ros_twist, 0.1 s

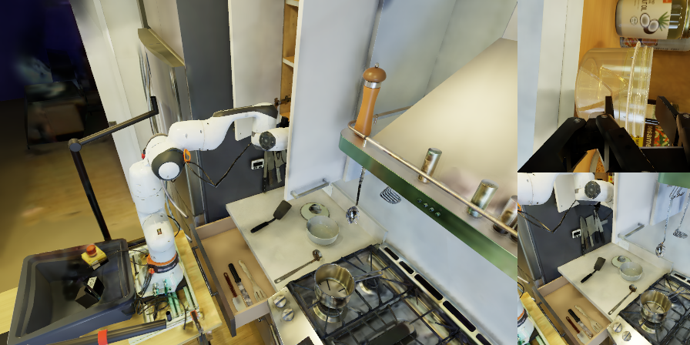R 758 -33 620, 92 27 -30, 28 9 96, 45. Camera -19 -980 1290, 36 72 -59, 89 -45 0

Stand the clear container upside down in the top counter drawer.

twist: {linear: {x: -0.018, y: 0.008, z: 0.000}, angular: {x: 0.00, y: 0.00, z: 0.00}}
gripper: {position: 0.005}
